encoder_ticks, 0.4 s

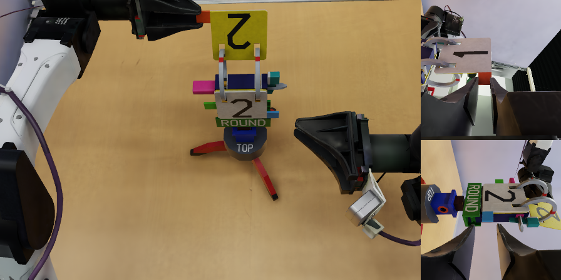R joints 14 102 38 70 -77 -84, 332 -57 187, -2 100 0, 0 0 100, 31. L joints -5 118 103 6 86 -100, 435 98 343, 0 -100 -2, 31 -2 95, 17. Camera 2 -2 854, 43 12 -90, 6 -99 -10
2209,3205,2479,2844,1177,1087,31,1991,3385,3225,2116,3023,908,17

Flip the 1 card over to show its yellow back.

2209,3205,2479,2844,1177,1087,32,1990,3383,3219,2128,3017,885,3
